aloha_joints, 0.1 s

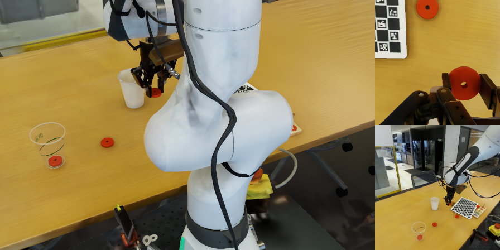R joints -10 4 -2 -141 3 147 -22, 476 -96 144, 1 2 -100, -15 99 2, 37. Camera -465 319 832, 69 -38 -62, -49 -87 -1
[-0.168, 0.073, -0.040, -2.458, 0.046, 2.559, -0.391, 0.42]

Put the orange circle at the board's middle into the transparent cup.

[-0.073, 0.006, 0.047, -2.486, -0.009, 2.510, -0.269, 0.00]
